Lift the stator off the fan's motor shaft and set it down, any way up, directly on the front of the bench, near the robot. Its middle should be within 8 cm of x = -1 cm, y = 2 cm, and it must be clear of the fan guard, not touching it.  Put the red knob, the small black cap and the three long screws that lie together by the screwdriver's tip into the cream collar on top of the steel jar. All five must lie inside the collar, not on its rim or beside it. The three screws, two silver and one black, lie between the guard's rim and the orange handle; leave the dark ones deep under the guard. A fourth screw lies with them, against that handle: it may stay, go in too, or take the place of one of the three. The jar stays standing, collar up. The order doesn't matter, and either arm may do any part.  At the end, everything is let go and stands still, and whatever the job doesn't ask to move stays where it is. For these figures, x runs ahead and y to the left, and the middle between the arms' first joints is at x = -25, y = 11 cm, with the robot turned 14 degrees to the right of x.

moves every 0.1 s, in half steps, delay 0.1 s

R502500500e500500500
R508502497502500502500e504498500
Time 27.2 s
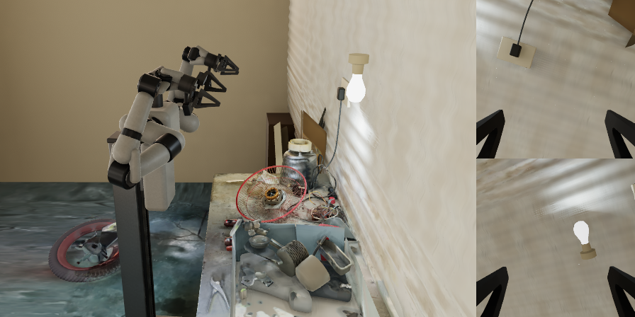C520 R490589627594534492519470594089e414642591 L503589749593536488500531595089e431639801

R514502499e506496497
R520502500504496504500e510492497
R526500499507496505500e514490495
R532502501507496505500e516488494
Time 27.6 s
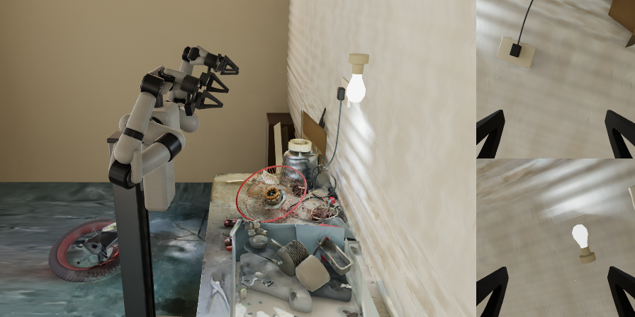C520 R493591627593537495517468593089e415641591 L503589749593536488500531595089e431639801

R536502502507494505500e517486494
R543504504509494507500e519484494
R547506503509494509500e519482492
R547506507509492509500e521480494
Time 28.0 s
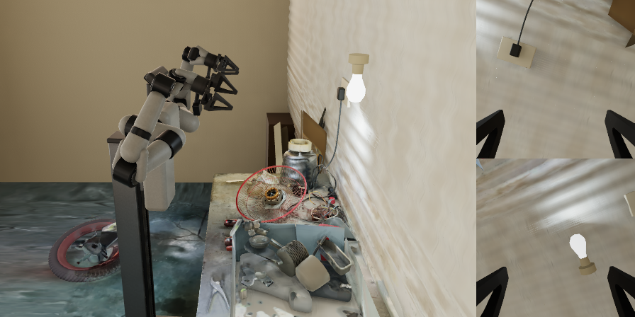C520 R500592628591542502515464592089e418639590 L503589749593536488500531595089e431639801

R549508509509492509500e523478494
R551510511509494509500e523478494
R552514513509494511500e523476494
R552520517509492513500e524474496
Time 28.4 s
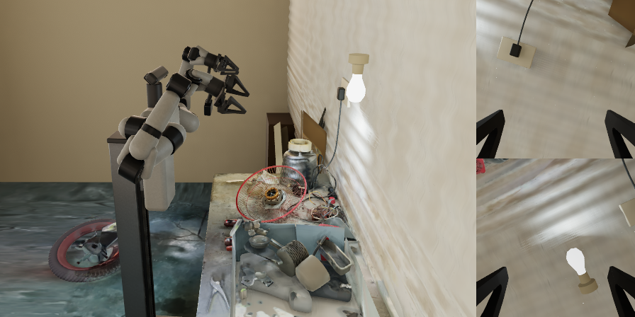C520 R511596629586550511512459590089e423635588 L503589749593536488500531595089e431639801

R550522521509492513500e522472496
R550524521507494513500e522470496
R548528521507494513500e520470498
R545532524507494513500e518470498
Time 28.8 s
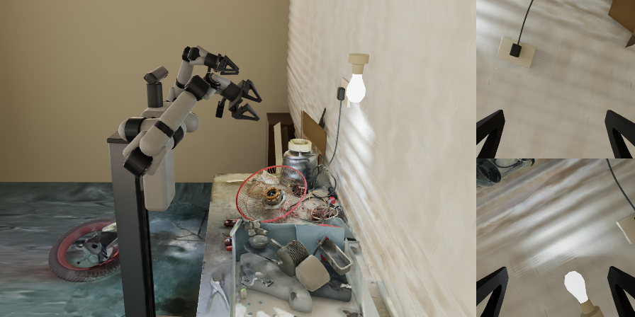C520 R521603634579558521511454588089e428630588 L503589749593536488500531595089e431639801

R541536524505494514500e518470500
R537542524505496514500e516470500
R533542525505496514500e514470501
R527548525504496516500e514468503
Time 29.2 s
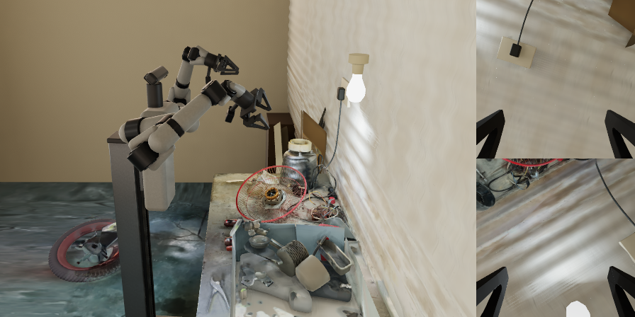C520 R529613640570566528512450586089e431624587 L503589749593536488500531595089e431639801

R523550526502496516500e510468503
R516548522501498514500e509468505
R510550521501498514500e504470504
R506552519501498514500e503472506
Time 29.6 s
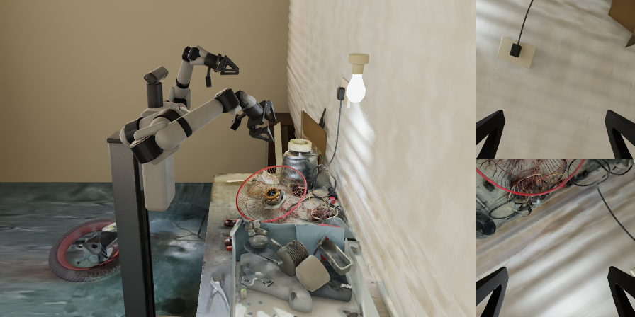C520 R533624645560573532515450585089e433620588 L503589749593536488500531595089e431639801

R502556518499498514500e503474506
R499552514499500512500e499474506
R493550513499500510500e497476506
R491548509499500510500e494478505
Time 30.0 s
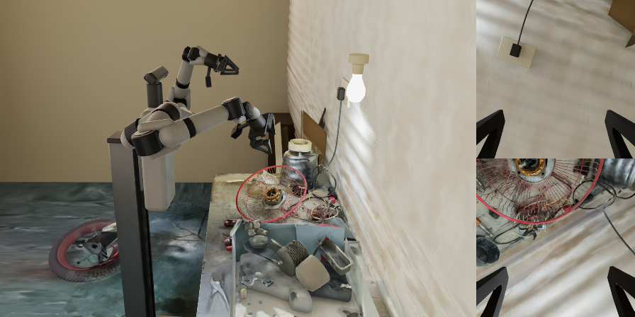C520 R532638650549579535519451585089e434614589 L503589749593536488500531595089e431639801

R487550507499500510500e495478507
R485546508499500510500e493480507
R484542504499502508500e492482505
R484536504499502506500e492484505
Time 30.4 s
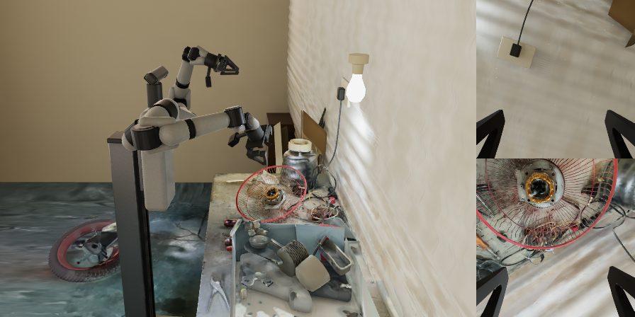C520 R528649652541584536522452585089e433611590 L503589749593536488500531595089e431639801

R484536502499502506500e492486505
R484530504499500506500e494488505
R488524501498500504500e494490505
R490516501e494492503
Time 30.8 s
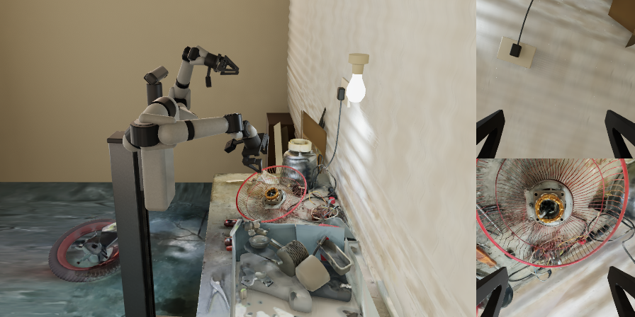C520 R524657654536586537525453585089e432608591 L503589749593536488500531595089e431639801

R494512497498502502500e496494502
R496510496e498496502
R500506498e500498502
R504500498
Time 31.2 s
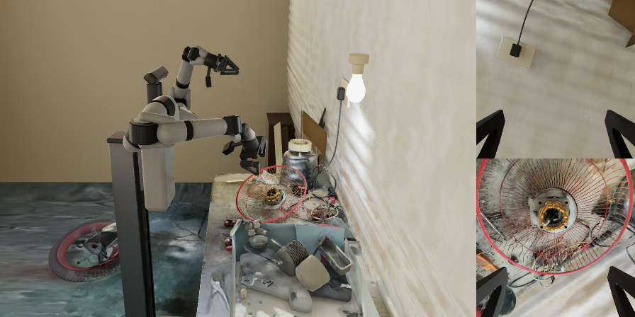C520 R522659654534587536526454585089e431607591 L503589749593536488500531595089e431639801

R504502498
R504502498
R502502496
R502502496
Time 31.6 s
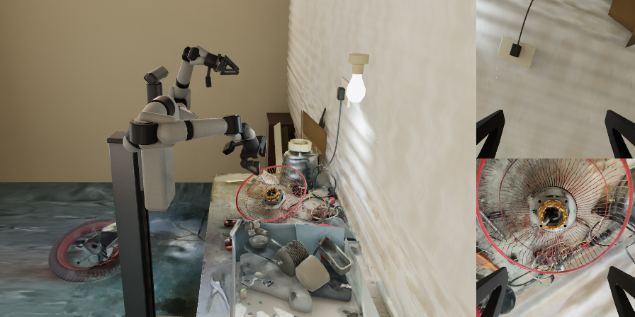C520 R522659654535587536526454585089e432607591 L503589749593536488500531595089e431639801

hold
hold
hold
R509528509
R518554520
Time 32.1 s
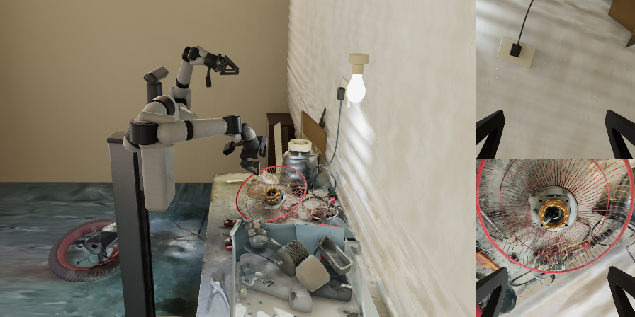C520 R523659653536587535526455585089e432608591 L503589749593536488500531595089e431639801

R510548523
R510550523
R520554520
R519560524
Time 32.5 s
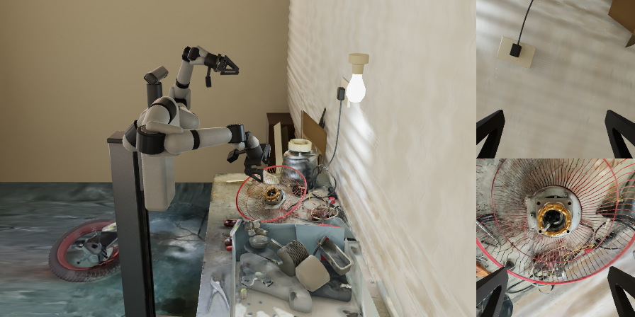C520 R527668657537586535525455585089e437615591 L503589749593536488500531595089e431639801

R508546519
R510534515500502502500
R509534513e515516507
R505534514e515516507
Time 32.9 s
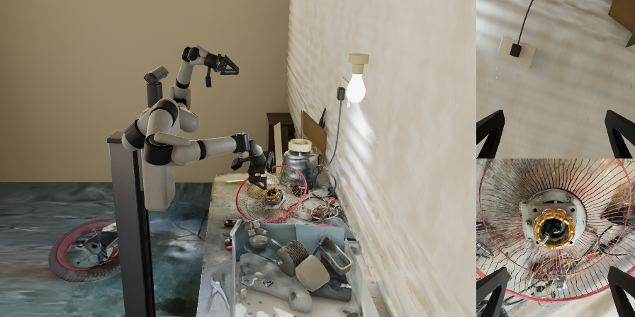C520 R530677660536587535526455585089e441623592 L503589749593536488500531595089e431639801

R507522511
R513508509
R509510507
R505512508
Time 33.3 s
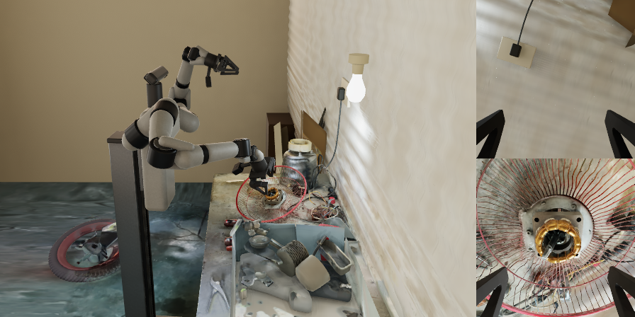C520 R531682662535587534527456586089e444625593 L503589749593536488500531595089e431639801

R503512506
R505514506
R502510504
R501508506
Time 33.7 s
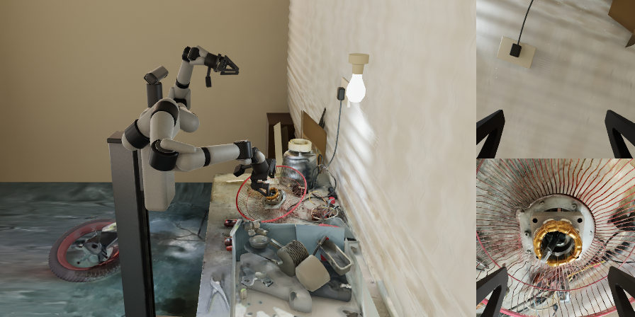C520 R532684663536587534527455585089e445627593 L503589749593536488500531595089e431639801

R500508504
R498508504
R498506502
R498504502
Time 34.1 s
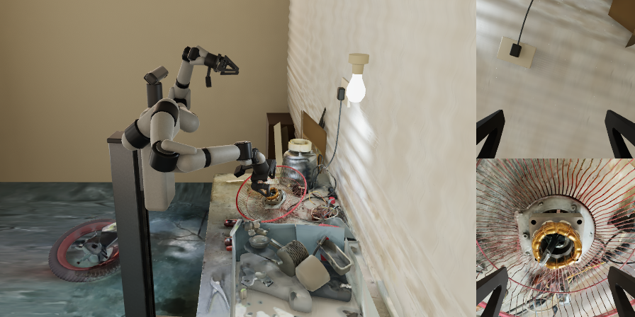C520 R532685663536587534527455585089e445628593 L503589749593536488500531595089e431639801

hold
hold
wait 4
R505516506500500498494
R509532513502500498494
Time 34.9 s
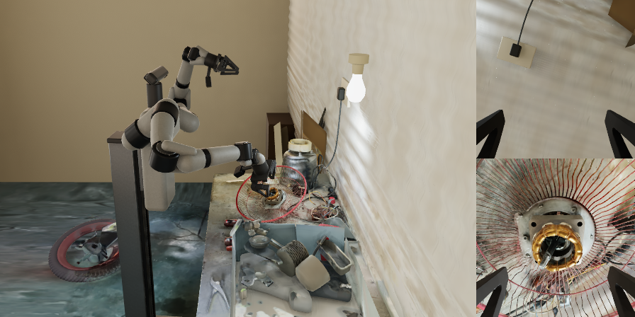C520 R532685663536587534527455585088e446629593 L503589749593536488500531595089e431639801

R510542519502500502489
R510542521502500502492
R514536519
R512534517
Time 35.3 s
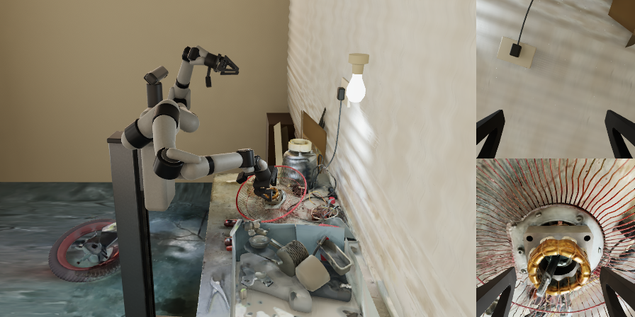C520 R535692666536586535526455585074e448635595 L503589749593536488500531595089e431639801

R507524511
R503512508
R502506504
hold
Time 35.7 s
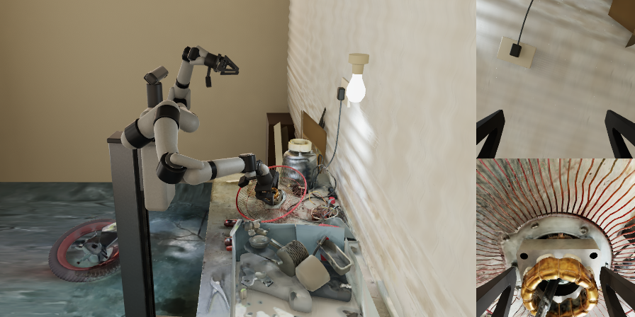C520 R536697668536586535527455585074e450639597 L503589749593536488500531595089e431639801

R500502500500500500471
R500500500500500500471
R500500500500500500484
R500502500500500500485
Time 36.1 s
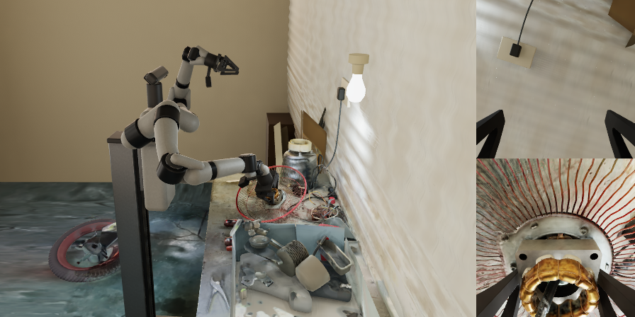C520 R537698668536586535527455585061e450639597 L503589749593536488500531595089e431639801

R500500500500500500485
R500500500500500500485
R500494502
R500488504
R500482504
R502476502
R498468498
R495462494
R495458490
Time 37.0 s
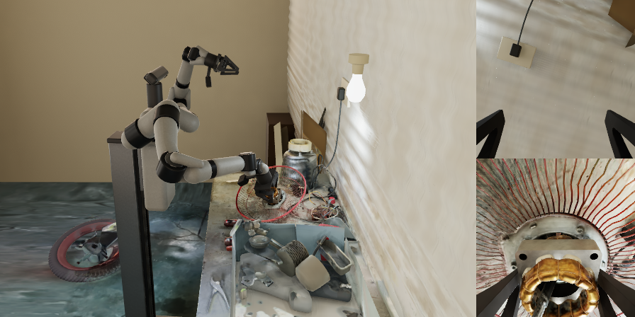C520 R535696668535587535527455585061e450638596 L503589749593536488500531595089e431639801

R495456488
R494448481
R491440473
R491438467
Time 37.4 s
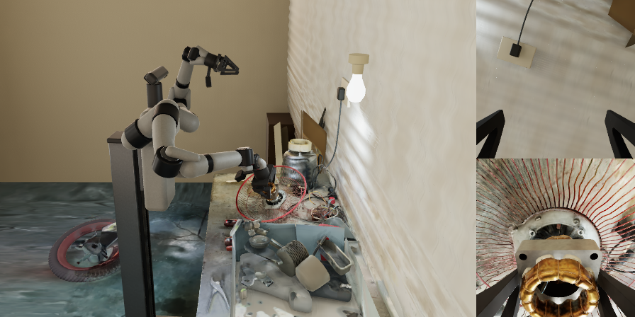C520 R533690665535587535528455585061e447632594 L503589749593536488500531595089e431639801

R489438471
R494454484
R499468494
R500480504
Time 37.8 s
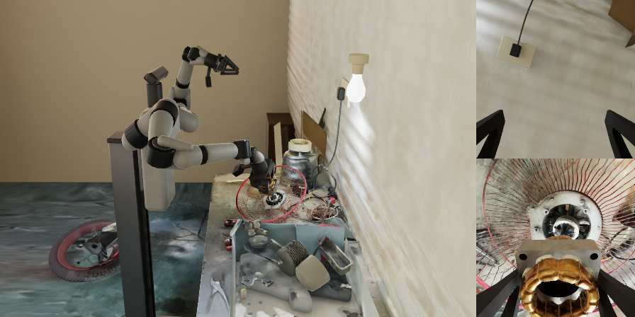C520 R531683659535587533529456585061e443625592 L503589749593536488500531595089e431639801

R501482508
R501482508
R501482508
R503482508
R502486504
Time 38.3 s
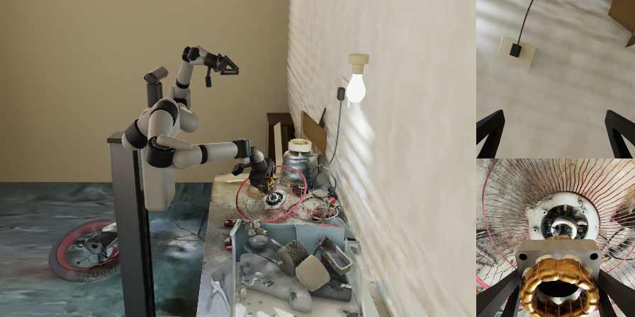C520 R531682659535587534528455585061e442624592 L503589749593536488500531595089e431639801

R502492502
R500496502
hold
hold
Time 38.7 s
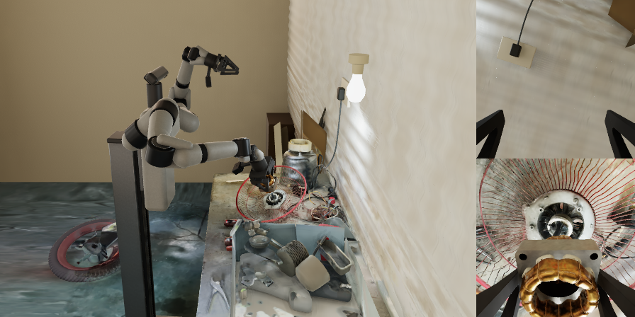C520 R531680660536587535527455585061e442624592 L503589749593536488500531595089e431639801

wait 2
R473504515495508509490
R449508529491514515490
R455508527493510513490
R458512520491512513490
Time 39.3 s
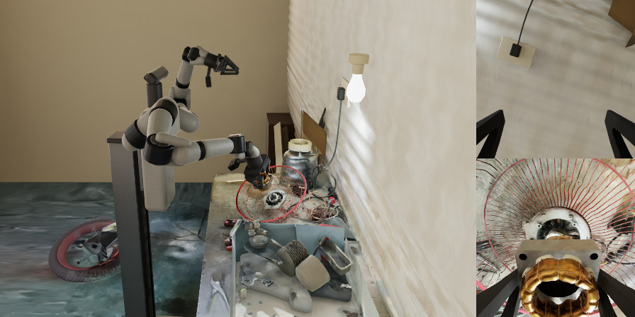C520 R525680665532589532533458585061e441622592 L503589749593536488500531595089e431639801

R452512519488520515490
R433512535490516519490e501478508
R433512537490516519490e507478511
R443506530486518516490
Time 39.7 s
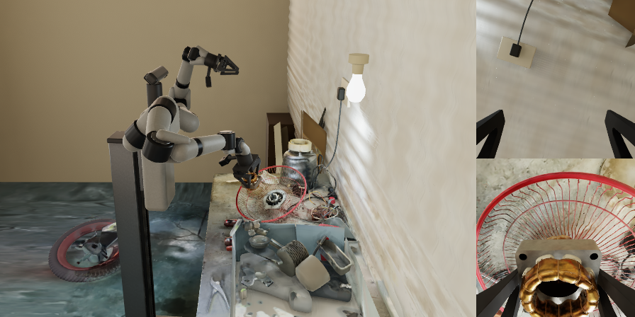C520 R515683670526594524545467583061e441620593 L503589749593536488500531595089e431639801

R444502538488516515490
R438510539490514517490
R439512536488516517490e531486523
R441508534488516515490e537472530
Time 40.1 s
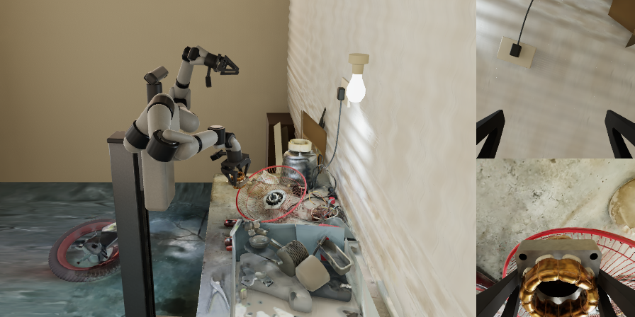C520 R501685677514598512560482578061e445620595 L503589749593536488500531595089e431639801

R447512534487514513490
R447524534489514513490
R443532536490512515490
R462546524493506511490e544500534
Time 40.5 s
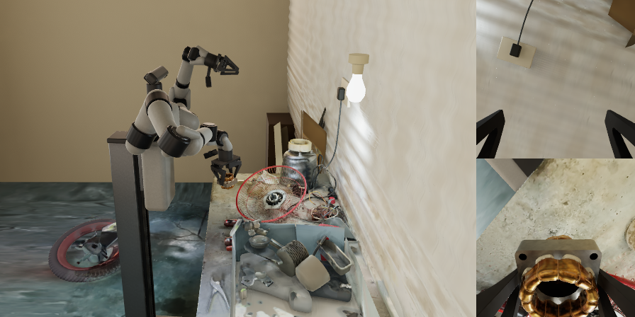C520 R489689684503600503570495571061e453619601 L503589749593536488500531595089e431639801

R485554512496502504490e531494527
R496554498496506502490
R496540502
R495534507
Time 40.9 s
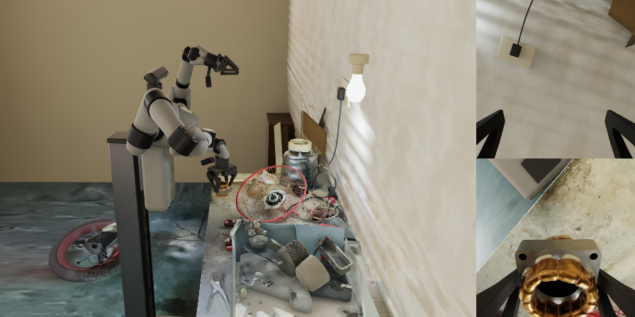C520 R486698686500600500572500569061e459620606 L503589749593536488500531595089e431639801

R496532500e511504511
R498530498e511498511
R498522496
R500512500
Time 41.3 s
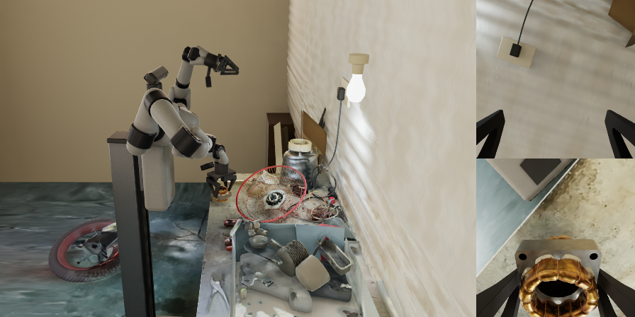C520 R485704687499600501572500569061e461621607 L503589749593536488500531595089e431639801

R498514498
R498518496
R496520498e509496509
R496516498e509492509
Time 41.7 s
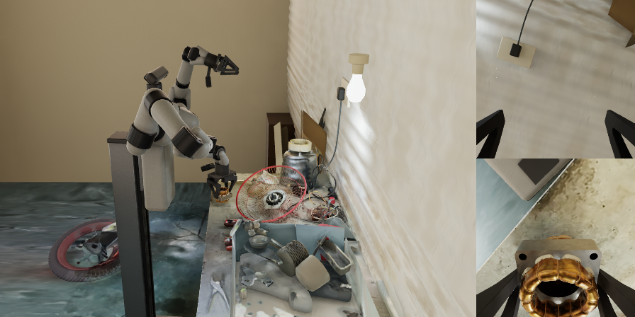C520 R486705687500600501572499569061e462621608 L503589749593536488500531595089e431639801

R496510498
R500508500
R498508496498500500517
R498508496498500500517
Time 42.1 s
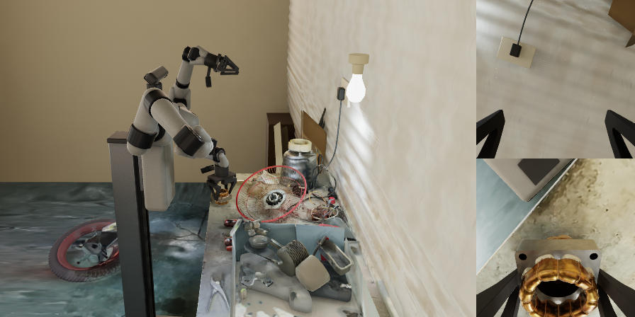C520 R486707687500600501572499569062e463620609 L503589749593536488500531595089e431639801

R496506496498502500513
R494506497
R495508494
R495508494
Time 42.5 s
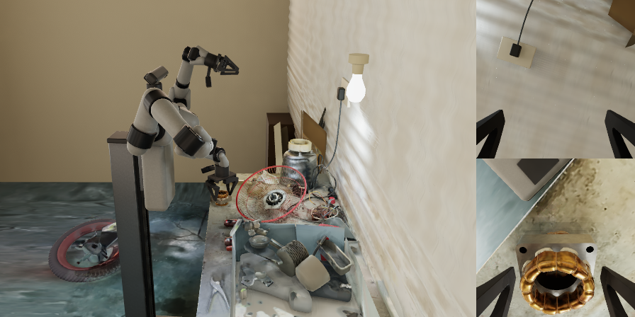C520 R486707687500600501572499569076e463620609 L503589749593536488500531595089e431639801

R496506496
R498504498
hold
hold
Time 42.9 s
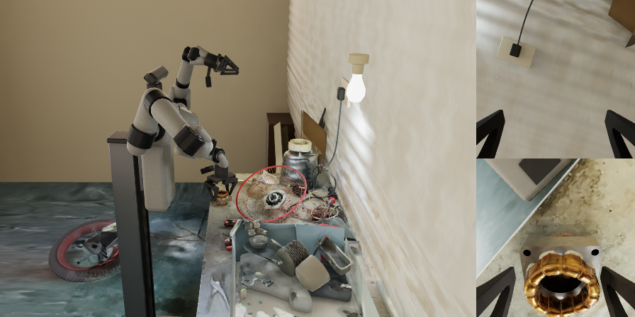C520 R485707687500600500572500569076e463621609 L503589749593536488500531595089e431639801

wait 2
R500484498
R500466498
R500428500504502504491
R500400500509506507491
R514414482511510507500e451438475
R525440465511512511500e447444475
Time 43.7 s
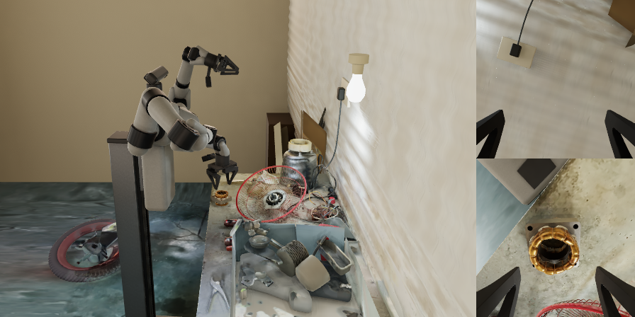C520 R486693688498600505574498567066e458614606 L503589749593536488500531595089e431639801

R545464451511512509500
R555478446511510505500
R545490445511512509500
R543498449511510509490
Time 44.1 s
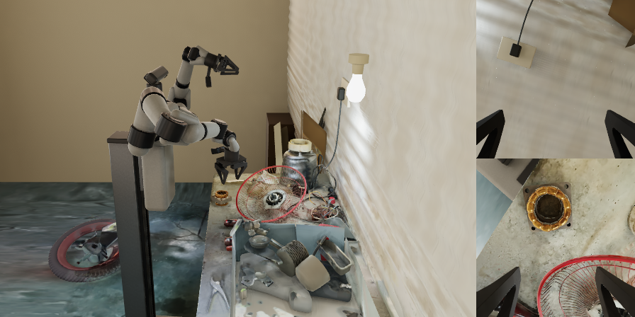C520 R495685679494599513579497561066e449607601 L503589749593536488500531595089e431639801

R545500449511508509490e485492493
R543502449511508511500e492494497
R549496451509510507500
R551494452511508505500
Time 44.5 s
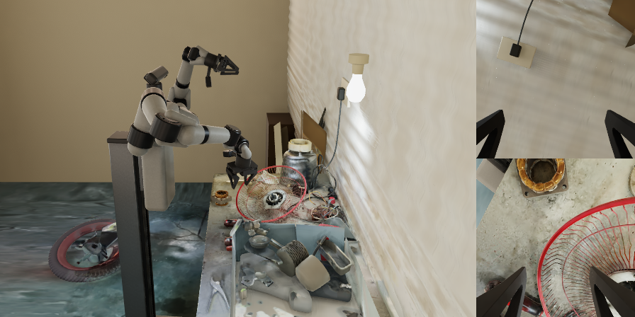C520 R505686668489597521583497555056e447607599 L503589749593536488500531595089e431639801

R543500453511506509500
R543504449511508511500
R545500453511508509500
R544500457511508509500
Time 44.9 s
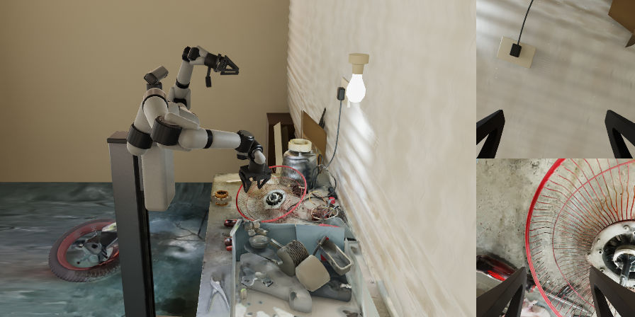C520 R516685657488595528587497549056e448610599 L503589749593536488500531595089e431639801

R542500459513506509491
R544502457513506509491
R546502457511506509500
R544504459513506509500
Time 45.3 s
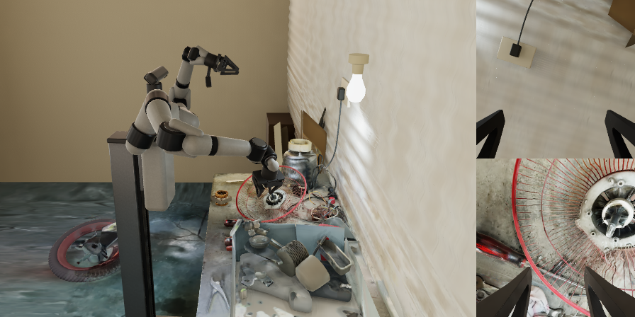C520 R527686646485592535590498543046e451615599 L503589749593536488500531595089e431639801

R544506463515506507500
R544510461513506509500
R542518463513508509500
R545524467515508509500
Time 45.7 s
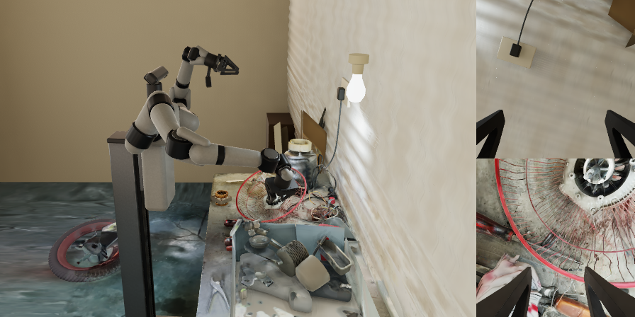C520 R537687636484589543593499537046e458622601 L503589749593536488500531595089e431639801

R541528468515506509500
R521518486511502505500
R508528501506500503500e525510524
R506534501506500503500e527510527
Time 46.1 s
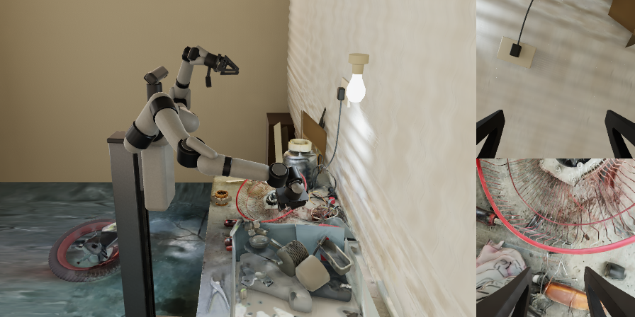C520 R544691630483584551595500531046e464629606 L503589749593536488500531595089e431639801

R508532499506504503500
R510522503508502501500
R508518501506500501500
R500522500504500504500
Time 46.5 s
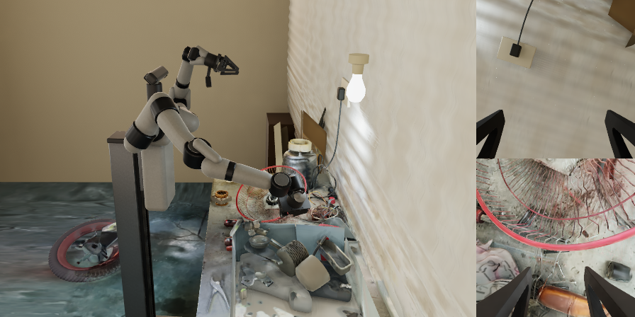C520 R546698629482582555596501529046e469632610 L503589749593536488500531595089e431639801

R500516502
R500510500e514496517
R500508502e514494517
R504506504504500500500
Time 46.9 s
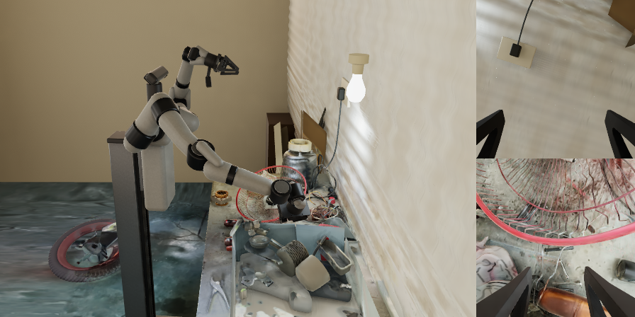C520 R545703628480581555596504528046e472634613 L503589749593536488500531595089e431639801

R509500505
R502506502
R496508500
R496502502
